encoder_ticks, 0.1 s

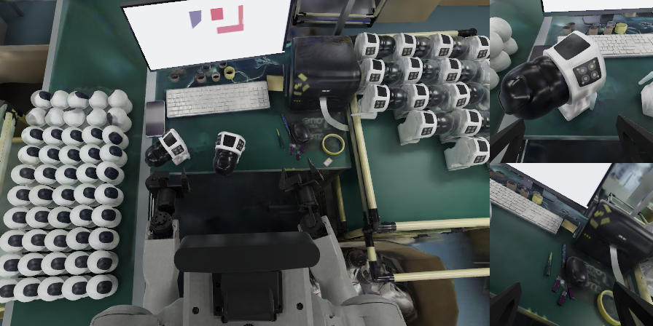R joints 33 -16 7 126 16 -16 -1, 432 -191 141, 96 13 -24, 22 -87 43, 89. L joints -32 3 2 -125 4 27 0, 438 240 108, 92 0 -40, 1 -100 0, 89. Camera 140 6 1165, 29 -2 -96, -4 -100 1
2422,1861,2131,3476,2233,1870,2041,89,1686,2077,2075,629,2089,2353,2046,89

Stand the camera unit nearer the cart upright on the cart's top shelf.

2415,1790,2189,3469,2359,1886,2038,89,1686,2077,2075,629,2089,2353,2046,89
